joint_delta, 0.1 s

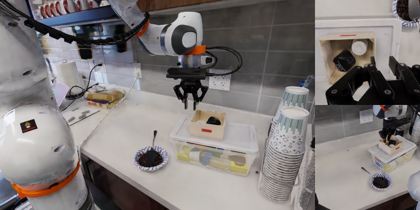R joints -12 0 6 -131 -1 132 -21, 516 -32 237, 1 -2 -100, -29 96 -2, 32. Camera -51 -382 540, 67 63 -40, 66 -75 -7

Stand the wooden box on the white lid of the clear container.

R499500500502513491483499
